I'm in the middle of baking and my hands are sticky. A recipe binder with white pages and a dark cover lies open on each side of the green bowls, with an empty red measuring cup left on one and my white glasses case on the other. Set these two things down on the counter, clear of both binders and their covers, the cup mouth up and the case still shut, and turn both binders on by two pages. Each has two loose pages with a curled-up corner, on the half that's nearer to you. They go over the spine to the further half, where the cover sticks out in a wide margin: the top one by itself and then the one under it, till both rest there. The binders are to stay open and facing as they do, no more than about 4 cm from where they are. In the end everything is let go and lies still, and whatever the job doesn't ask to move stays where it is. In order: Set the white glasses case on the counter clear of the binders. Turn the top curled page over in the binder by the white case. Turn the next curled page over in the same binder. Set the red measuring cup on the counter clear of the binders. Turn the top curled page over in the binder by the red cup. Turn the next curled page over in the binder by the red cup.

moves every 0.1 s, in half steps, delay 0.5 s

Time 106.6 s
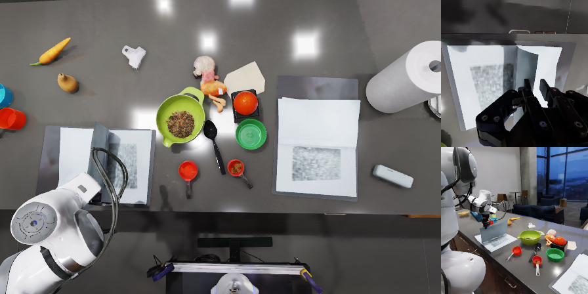C582 R371675233462592506407462500022e477571158

R396532505504506479500
R398538506504506479500
R398544506504506479500
R408528504505506482517
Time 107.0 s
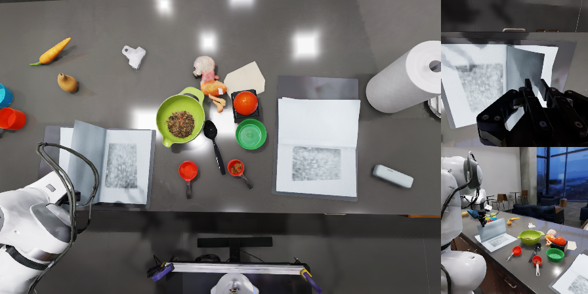C582 R358676233471596506404471500022e469576165

R416510506505504487517
R432476505505504491530
R444448505505504494521
R463432501505506496527
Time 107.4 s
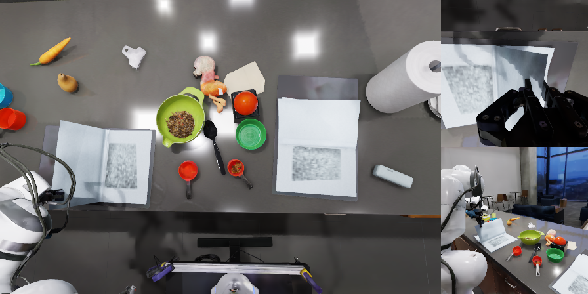C582 R345681234480598507402480501022e458585171

R477428497506506497518
R492430494505506498525
R503434490505504498516
R509444487504504497519
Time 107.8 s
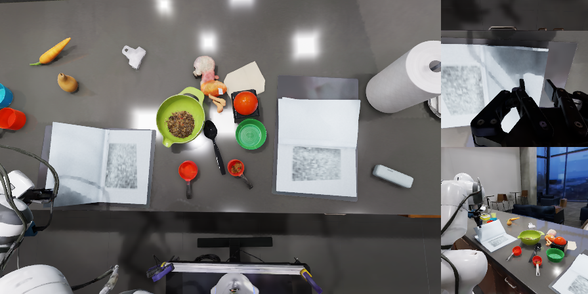C582 R336682235485599506401485500050e450592174

R513450484504504497512
R510462485
R507474486
R506482485
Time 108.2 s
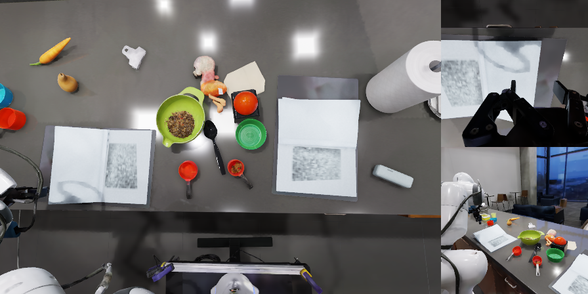C582 R335673236485599507401485501076e449593174

R504486484
R504486484
R504486484
R503488486
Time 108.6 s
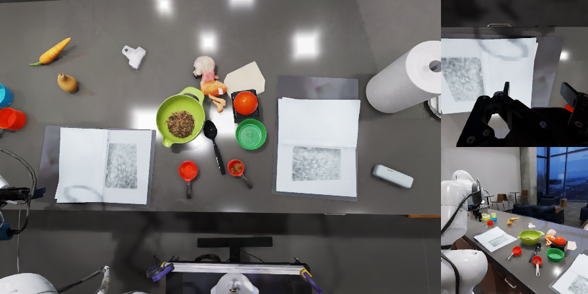C582 R336669236485599508401485501088e450592173

R503494490
R505500496
R504504500
R504506505
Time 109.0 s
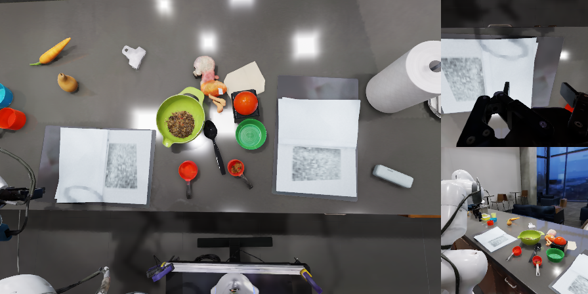C582 R336668236485599508401485502088e450591173

R503504504
hold
R496498500
R496498500
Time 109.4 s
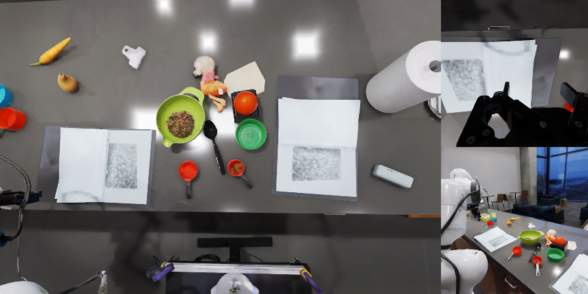C582 R336667234486599509401486503088e451590172

R496498500
R495500502
R495500502
R496500503
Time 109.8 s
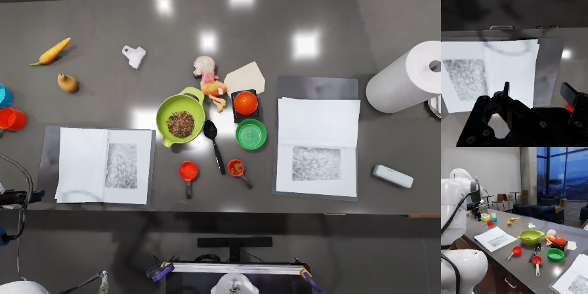C582 R337667234487599509401487503088e451590172

R496500503
R496500503
R496500503
hold
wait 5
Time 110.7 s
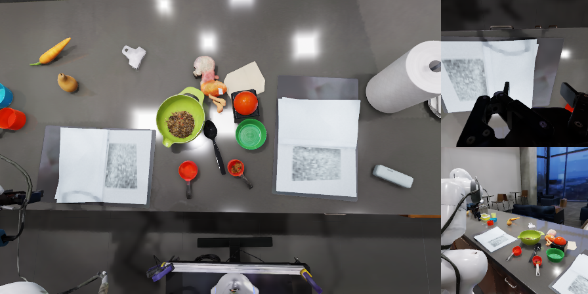C582 R336667234487599509401486503088e451590172

hold
hold
hold
hold
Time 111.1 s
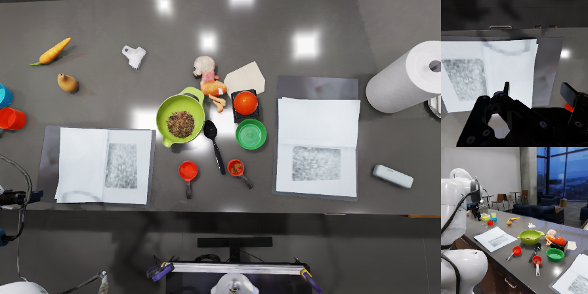C582 R336667234486599509401486503088e451590172

hold
hold
hold
hold
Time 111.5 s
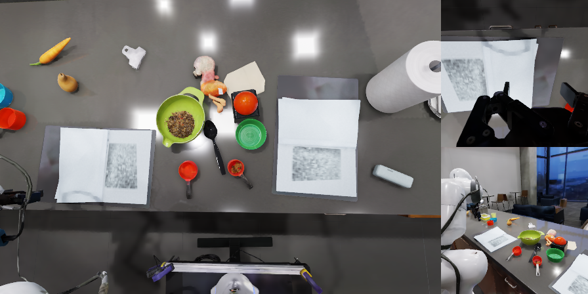C582 R336667234486599509401486503088e451590172

done
